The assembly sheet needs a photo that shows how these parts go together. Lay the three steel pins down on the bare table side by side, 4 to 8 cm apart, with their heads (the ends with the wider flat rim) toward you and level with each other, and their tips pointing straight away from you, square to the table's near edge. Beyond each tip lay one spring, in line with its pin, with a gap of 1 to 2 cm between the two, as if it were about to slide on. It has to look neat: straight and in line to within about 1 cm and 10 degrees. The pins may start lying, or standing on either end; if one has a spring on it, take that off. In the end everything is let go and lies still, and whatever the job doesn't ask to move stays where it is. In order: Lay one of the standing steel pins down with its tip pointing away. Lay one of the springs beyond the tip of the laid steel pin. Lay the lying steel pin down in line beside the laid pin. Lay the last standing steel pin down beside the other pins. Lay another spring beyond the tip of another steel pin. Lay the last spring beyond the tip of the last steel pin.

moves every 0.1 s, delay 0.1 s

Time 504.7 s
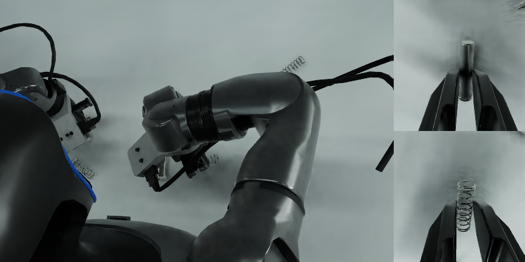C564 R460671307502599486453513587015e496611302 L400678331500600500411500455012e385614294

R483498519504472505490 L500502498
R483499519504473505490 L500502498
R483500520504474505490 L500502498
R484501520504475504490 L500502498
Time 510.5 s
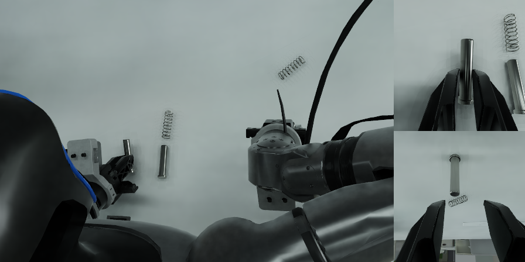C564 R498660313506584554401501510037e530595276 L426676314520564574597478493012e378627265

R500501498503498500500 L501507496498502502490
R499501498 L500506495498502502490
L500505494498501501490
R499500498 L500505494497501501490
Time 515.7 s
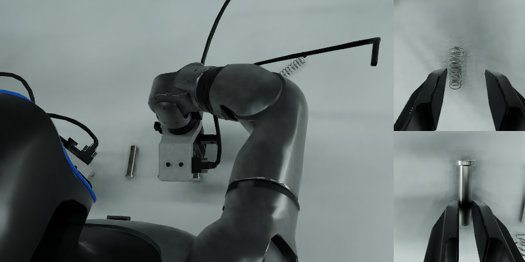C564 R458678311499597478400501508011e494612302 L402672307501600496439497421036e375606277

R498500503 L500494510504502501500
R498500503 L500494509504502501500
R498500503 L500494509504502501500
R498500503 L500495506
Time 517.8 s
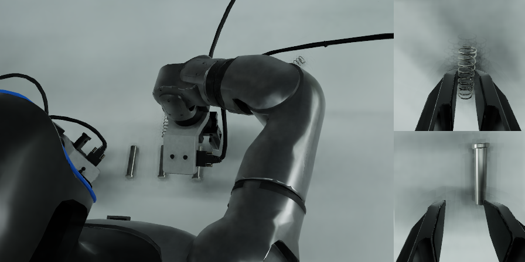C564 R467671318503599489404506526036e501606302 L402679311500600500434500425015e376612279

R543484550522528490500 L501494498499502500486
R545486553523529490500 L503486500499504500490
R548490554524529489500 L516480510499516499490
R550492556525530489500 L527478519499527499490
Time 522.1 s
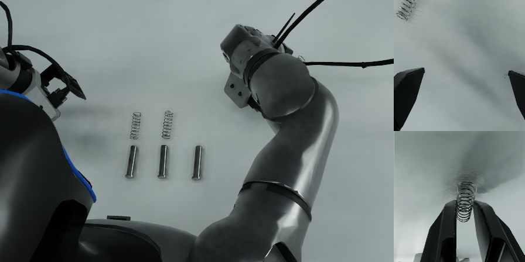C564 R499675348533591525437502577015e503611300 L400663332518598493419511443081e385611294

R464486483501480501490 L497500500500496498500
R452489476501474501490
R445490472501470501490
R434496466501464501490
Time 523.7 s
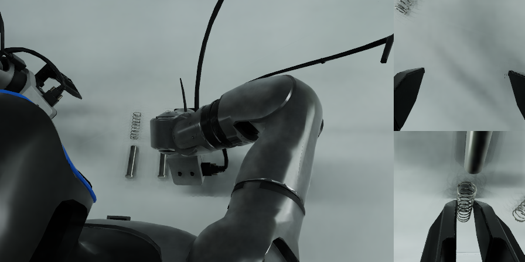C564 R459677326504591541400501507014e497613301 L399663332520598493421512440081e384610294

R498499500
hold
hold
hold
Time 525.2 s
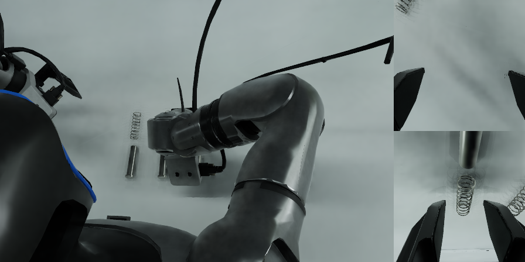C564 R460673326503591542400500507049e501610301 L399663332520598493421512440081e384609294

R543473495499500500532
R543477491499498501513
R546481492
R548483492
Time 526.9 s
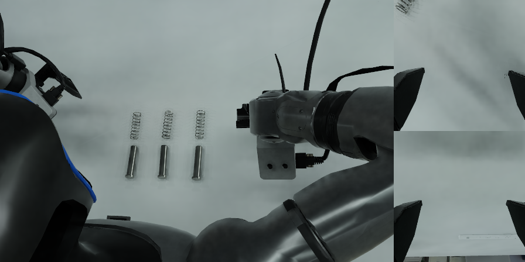C564 R495662322502591541400500506081e526594283 L399663332520598493421512440081e384609294

hold
hold
hold
hold
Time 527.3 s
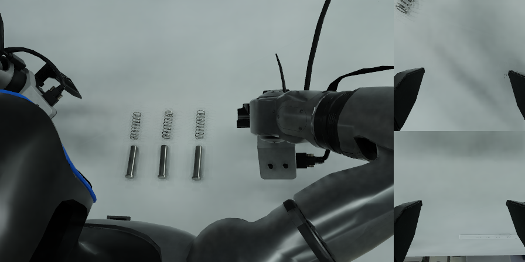C564 R496662322503591541400500506081e526594283 L399663332520598493421512440081e384609294

hold
hold
hold
hold
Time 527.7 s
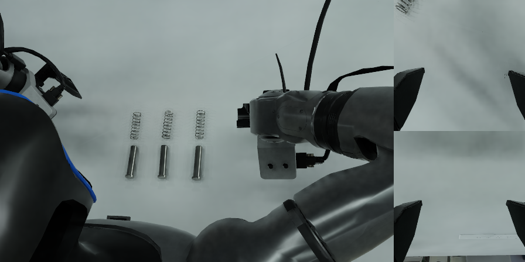C564 R496662323503591541400500507081e526594283 L399663332520598493421512440081e384609294

hold
hold
hold
hold
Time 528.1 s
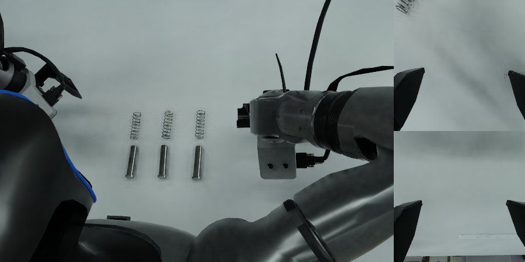C564 R496662323503591541400500507081e526594283 L399663332520598493421512440081e384609294

done
